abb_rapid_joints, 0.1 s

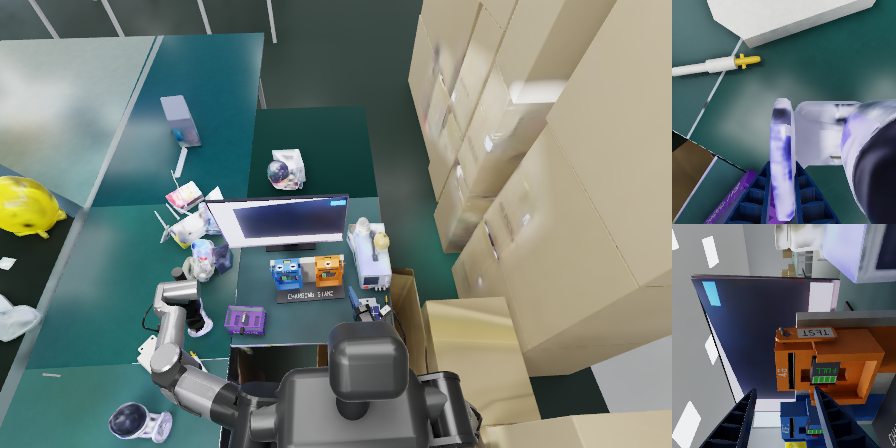R joints 0 -25 43 -102 -80 -30 -67, 423 -42 207, 95 32 2, 2 0 -100, 46. L joints -40 68 -35 -56 73 80 -27, 362 532 119, -8 10 -99, 82 57 -1, 16. Camera -94 36 1450, 55 -3 -83, -5 -100 0
T_ROB_R: MoveAbsJ [-0.5,-25.4,42.9,-102.4,-80.2,-29.6,-67.2], vmax, fine, tool0;
T_ROB_R: g_MoveTo 45.7;
T_ROB_L: MoveAbsJ [-40.4,67.8,-35.3,-55.9,73.4,80.2,-26.7], vmax, fine, tool0;
T_ROB_L: g_MoveTo 15.7;

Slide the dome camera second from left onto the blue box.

T_ROB_R: g_MoveTo 46.2;
T_ROB_L: MoveAbsJ [-40.8,67.8,-35.2,-55.9,73.3,80.0,-26.9], vmax, fine, tool0;
T_ROB_L: g_MoveTo 0.3;
